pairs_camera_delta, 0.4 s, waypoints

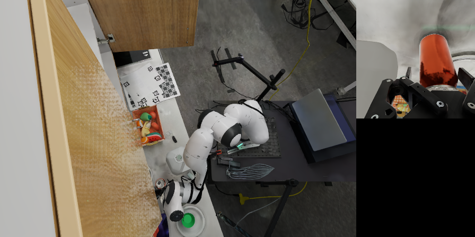R -104 411 1327, -29 -16 94, -85 49 -18, 87. Camera 1474, 0 -33 -94

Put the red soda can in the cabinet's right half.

position x=-9 y=-3 z=+8 rotation rx=+21.2 ry=-19.8 rz=-7.0 grip=+1
